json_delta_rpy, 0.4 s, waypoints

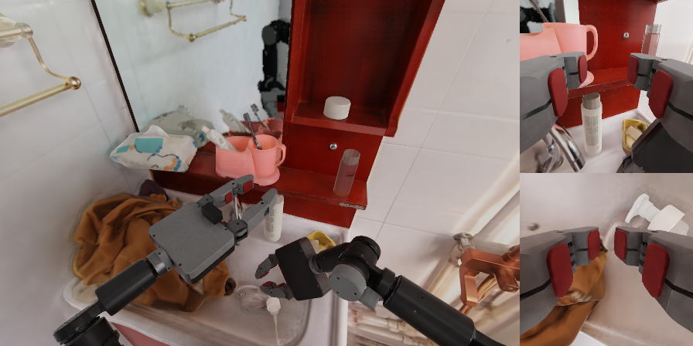R 484 -17 -312, 27 49 -83, -79 -38 -49, 25. L 529 -11 58, 73 -69 0, -68 -73 -4, 63. Base. Camera 75 -1 475, 78 -1 -63, -1 -100 0

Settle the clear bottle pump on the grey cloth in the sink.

{"right": {"position": {"x": -0.1, "y": -0.1, "z": -0.1}, "grip": 0.31}, "left": {"position": {"x": -0.1, "y": -0.1, "z": 0.2}, "grip": 0.62}, "base": {"forward": -0.1, "left": -0.1, "turn_left": 0.0}}
